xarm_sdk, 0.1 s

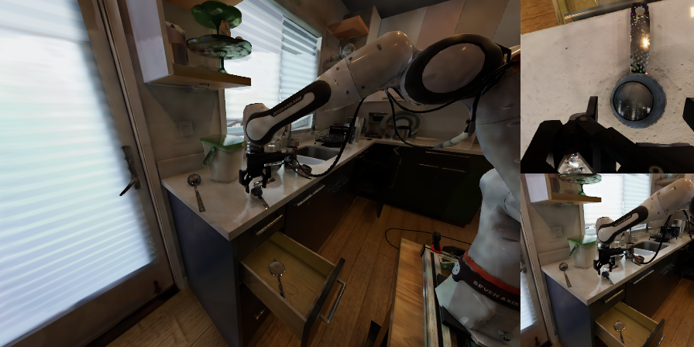R 676 117 48, -3 0 -100, 25 97 -1, 82. Camera 234 582 377, 62 -69 -37, -74 -67 1
arm.set_servo_cartesian([676.2, 116.5, 47.6, -179.4, -1.6, 165.6])
arm.set_gripper_position(788)

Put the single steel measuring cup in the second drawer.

arm.set_servo_cartesian([675.4, 117.4, 22.3, -179.7, -0.2, 165.1])
arm.set_gripper_position(813)
